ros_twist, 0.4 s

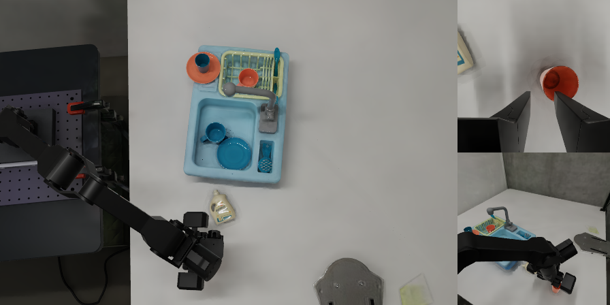R 443 -342 88, 24 -14 -96, -13 -99 11, 21. Camera 519 -348 1207, 1 24 -97, 100 -8 -1

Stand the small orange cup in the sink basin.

twist: {linear: {x: 0.010, y: -0.013, z: -0.037}, angular: {x: 0.00, y: 0.00, z: 0.00}}
gripper: {position: 0.020}
